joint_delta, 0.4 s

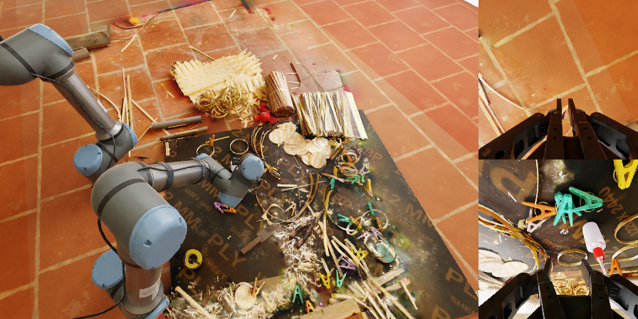R joints -68 -114 -113 -16 114 143, 602 -7 99, 24 54 -81, -90 44 3, 48. L joints 30 -105 -80 -85 90 -121, -183 812 278, 0 0 -100, -86 50 0, 12. Camera 311 -507 1051, 23 47 -85, 89 -45 0

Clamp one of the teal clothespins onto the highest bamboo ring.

R498463451616466542499 L500500500500500500499
